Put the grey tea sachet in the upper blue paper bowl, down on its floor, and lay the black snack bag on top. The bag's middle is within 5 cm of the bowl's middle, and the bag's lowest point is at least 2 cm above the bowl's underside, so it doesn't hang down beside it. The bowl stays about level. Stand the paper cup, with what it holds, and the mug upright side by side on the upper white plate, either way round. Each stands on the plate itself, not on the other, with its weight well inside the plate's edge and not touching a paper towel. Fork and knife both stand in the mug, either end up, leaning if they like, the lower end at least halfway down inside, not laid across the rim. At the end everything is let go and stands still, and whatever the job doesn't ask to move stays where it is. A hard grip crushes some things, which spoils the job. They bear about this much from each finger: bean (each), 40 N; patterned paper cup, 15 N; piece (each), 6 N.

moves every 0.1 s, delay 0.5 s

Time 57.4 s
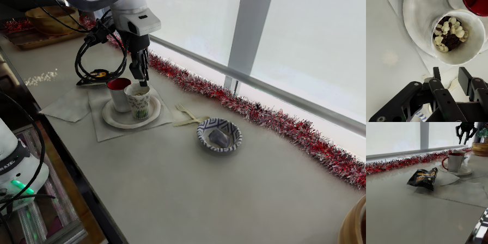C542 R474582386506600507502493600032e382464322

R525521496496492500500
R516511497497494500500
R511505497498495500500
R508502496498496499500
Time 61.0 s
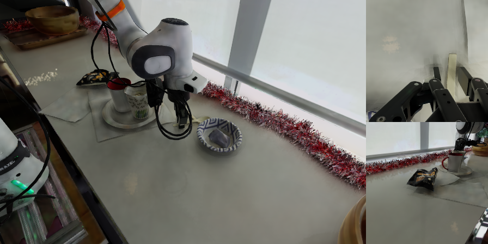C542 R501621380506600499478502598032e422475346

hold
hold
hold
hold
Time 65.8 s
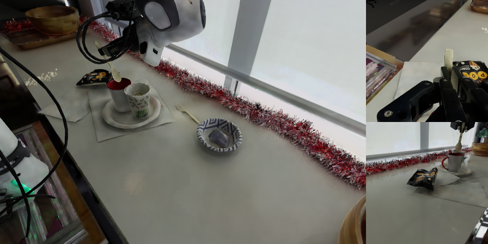C542 R435563404412540526528500596010e410468339

R500503499
R501503499
R501502499
R501502500
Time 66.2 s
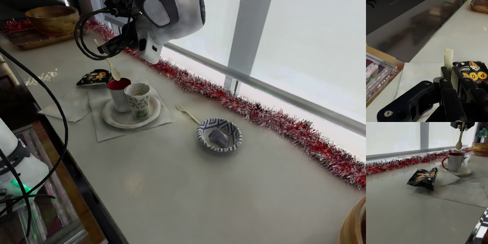C542 R434561404412540526528500596010e409468338

R501502500
R501502500
R501511500
R501521500
R502534500
R502545500
R502553500
R502556500
R502552500
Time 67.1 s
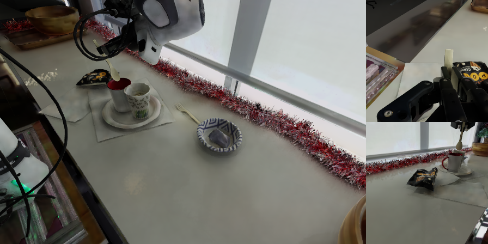C542 R434562404412540526528501596010e409468339

R502546500
R502536501502498499491
R503529502502499499491
R503518503503499498491
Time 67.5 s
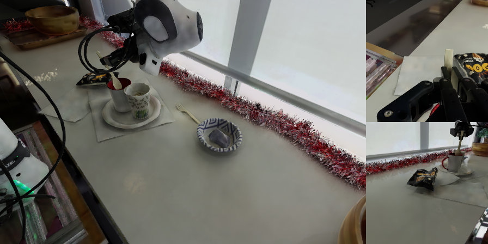C542 R434575404412540526529502596010e414471342

R503511503502499498491
R503506503
R503504503
R503503503
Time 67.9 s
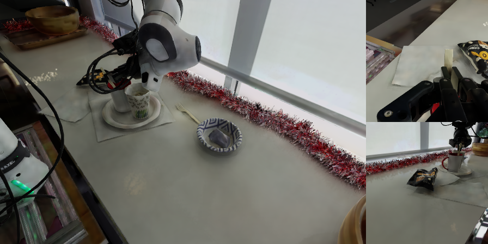C542 R434586403412540525529503596010e419474346

R503503503
R503503503
R502502503
R502501502
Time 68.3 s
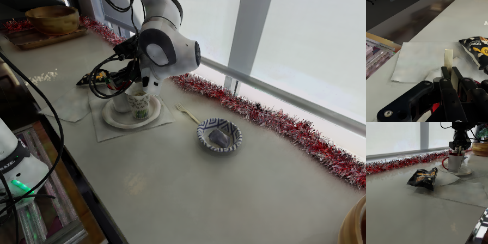C542 R434589403412540525528502596010e421475347

R501501501
hold
hold
hold
hold
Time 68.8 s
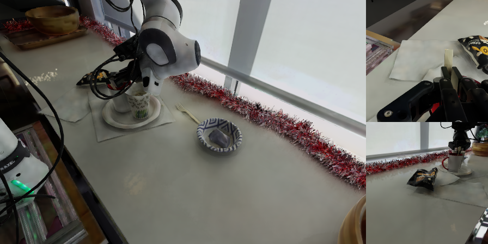C542 R434589403413541525528501596010e421475347

hold
hold
hold
hold
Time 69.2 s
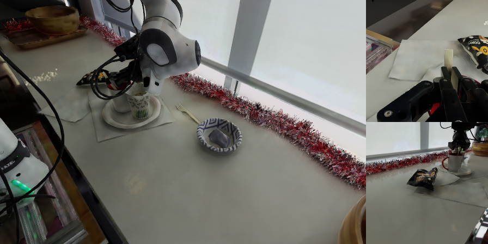C542 R434590404412541525528500596010e421475347

hold
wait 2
R500499500501500500515
R500499500501500500515
R500499500500500501515
